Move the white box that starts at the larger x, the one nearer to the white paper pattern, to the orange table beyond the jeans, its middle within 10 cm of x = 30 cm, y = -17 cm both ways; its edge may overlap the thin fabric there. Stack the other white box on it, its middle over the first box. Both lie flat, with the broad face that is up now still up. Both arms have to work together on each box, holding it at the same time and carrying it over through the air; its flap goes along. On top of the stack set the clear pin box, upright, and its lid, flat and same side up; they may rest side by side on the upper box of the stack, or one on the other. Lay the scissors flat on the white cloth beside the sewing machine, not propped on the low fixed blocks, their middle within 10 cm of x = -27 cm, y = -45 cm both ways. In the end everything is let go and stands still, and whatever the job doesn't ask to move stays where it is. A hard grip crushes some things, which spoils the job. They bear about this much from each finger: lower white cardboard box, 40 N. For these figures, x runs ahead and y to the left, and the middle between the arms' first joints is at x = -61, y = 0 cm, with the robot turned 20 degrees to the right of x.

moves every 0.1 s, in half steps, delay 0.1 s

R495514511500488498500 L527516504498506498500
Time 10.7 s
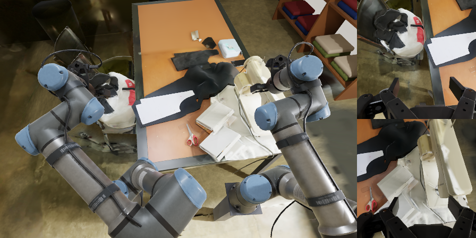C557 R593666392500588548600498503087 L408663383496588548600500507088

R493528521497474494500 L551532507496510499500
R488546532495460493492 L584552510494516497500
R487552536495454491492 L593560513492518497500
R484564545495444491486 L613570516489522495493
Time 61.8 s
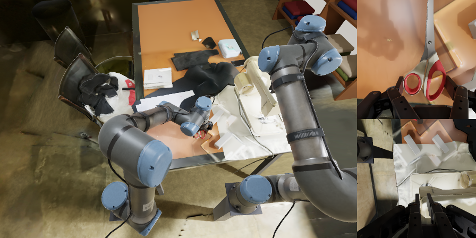C557 R604665392500600500490500599016 L530754384501600500597499525074

L637482558500532502490
L637492558500536502490
L637500558500538500490
L635502558500536500490
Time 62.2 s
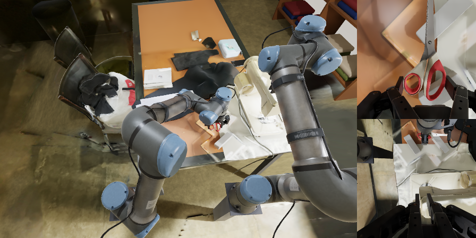C557 R604665392500600500490500599016 L554750394500600500600500505074

L618524548500530500490
L601544540500522500490
L566568527498512500490
L547574518
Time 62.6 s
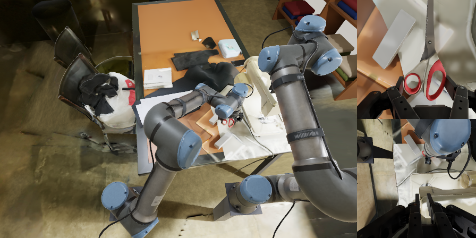C557 R604665392500600500490500599016 L575755403500600500599500488074

L521566507
L513550504
L504534501
L502528500
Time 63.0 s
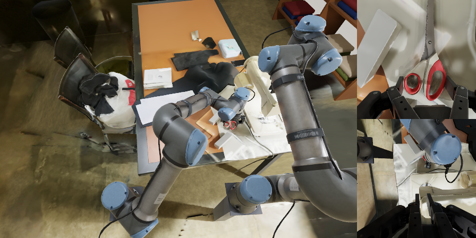C557 R604665392500600500490500599016 L579766405500600500599500486074

L502516498
L502510498
L502504498
L500502498
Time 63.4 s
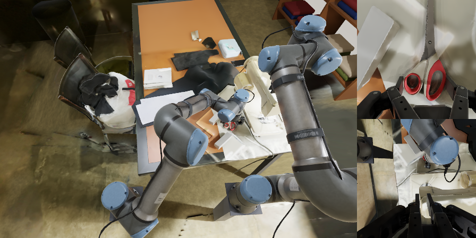C557 R604665392500600500490500599016 L579769405500600500599500486074

hold
hold
L500500500500500500515
L500500500500500500515
L500500500500500500515
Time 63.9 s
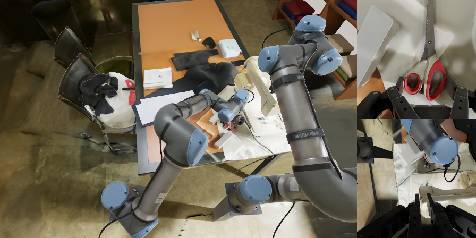C557 R604665392500600500490500599016 L579769405500600499599500486078

L500500500500500500506
L500482498
L499464496
L501428494
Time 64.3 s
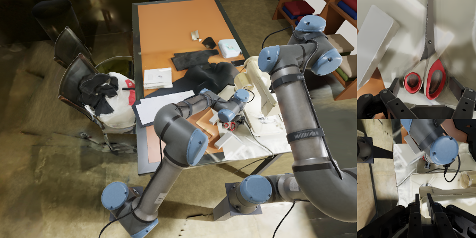C557 R604665392500600500490500599016 L579768405500600499599500486088

L501406494
L471398480
L441406468
L400434451
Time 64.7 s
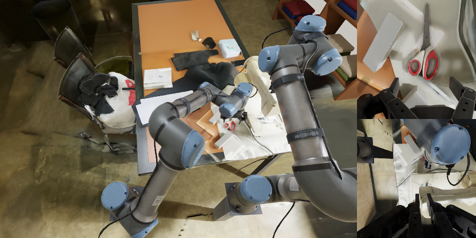C557 R604665392500600500490500599016 L577752402500600499599500486088

L386456447
L373472443
L375472445
L388474451
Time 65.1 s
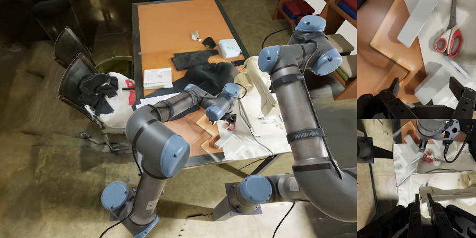C557 R604665392500600500490500599016 L556744392500600499599500486088

L401478455
L427482468
L444486475
L472492490
